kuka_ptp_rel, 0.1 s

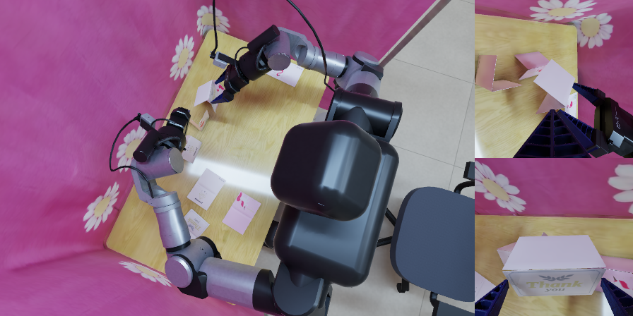R joints 2 -45 -14 -119 -71 63 -85, 402 -277 189, 65 43 -62, 22 -89 -40, 95. L joints -72 25 -42 -77 81 61 39, 446 -156 263, 15 -74 -66, -8 -67 73, 0. Camera 185 85 1193, 6 -16 -99, -94 -33 -1

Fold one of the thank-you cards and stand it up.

R: PTP_REL {A1 -0.43, A2 -0.89, A3 0.16, A4 1.08, A5 1.47, A6 0.55, A7 0.73}
R: GRIP(88.2)
